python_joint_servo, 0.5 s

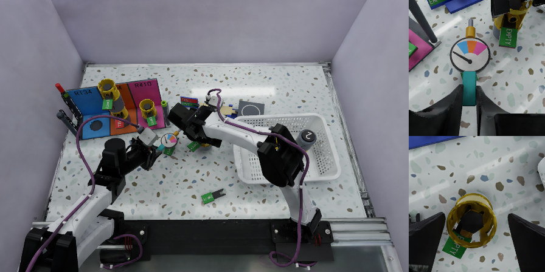R joints 52 123 101 -56 40 71, 335 4 85, 59 -26 -77, -40 -92 0, 83. L joints -12 52 15 13 26 12, 263 177 103, 70 -60 -37, -65 -76 -1, 18. Camera -165 19 967, 49 -1 -87, -1 -100 0
right.servo_j([0.913, 2.146, 1.771, -0.985, 0.697, 1.238])
right.gripper.move(0.083)
left.servo_j([-0.214, 0.903, 0.254, 0.225, 0.449, 0.214])
left.gripper.move(0.018)

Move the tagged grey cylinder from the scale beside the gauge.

right.servo_j([0.785, 2.225, 2.088, -1.327, 0.352, 1.395])
right.gripper.move(0.086)
left.gripper.move(0.000)
